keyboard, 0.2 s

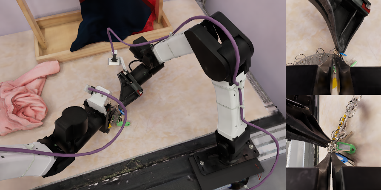R -80 656 361, -78 29 -56, -15 78 61, 1. L -106 643 338, 47 31 83, 87 1 -50, 6. Camera 724, -1 85 52, 100 1 0

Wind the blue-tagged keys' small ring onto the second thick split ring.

R> a1 f3 s1 x1 L> d1 f1 s1 x6
